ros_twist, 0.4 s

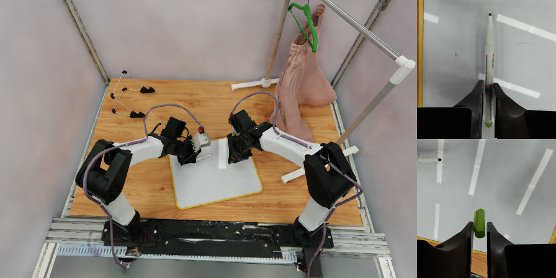R 271 -58 81, 25 34 -91, 27 -92 -27, 10. L 289 95 44, 21 -62 -75, -95 -33 0, 9. Camera -184 13 963, 53 2 -85, 3 -100 -1

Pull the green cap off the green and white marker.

right_twist: {linear: {x: -0.009, y: -0.033, z: -0.052}, angular: {x: -0.33, y: -0.10, z: 0.06}}
right_gripper: {position: 0.000}
left_twist: {linear: {x: 0.001, y: 0.001, z: -0.024}, angular: {x: -0.01, y: 0.00, z: -0.01}}
left_gripper: {position: 0.000}
